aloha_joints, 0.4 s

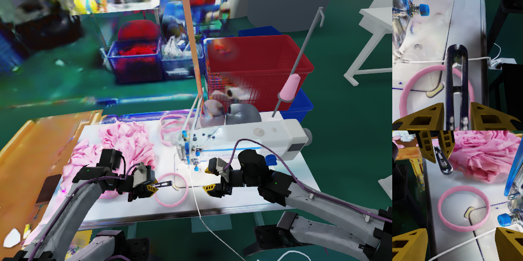R joints 44 57 33 -4 -29 -13, 172 -31 291, 22 89 -40, 97 -24 -1, 55. L joints -6 63 45 -59 52 71, 177 161 259, 6 -80 -60, -100 -9 2, 18. Camera -91 11 907, 62 -3 -78, -8 -100 -3
[-0.103, 1.093, 0.784, -1.025, 0.910, 1.245, 0.19, 0.775, 0.991, 0.581, -0.064, -0.506, -0.230, 0.59]

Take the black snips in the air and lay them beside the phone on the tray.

[0.164, 1.083, 0.804, -1.209, 0.917, 1.470, 0.00, 0.696, 0.871, 0.704, -0.429, -0.333, -0.209, 0.60]
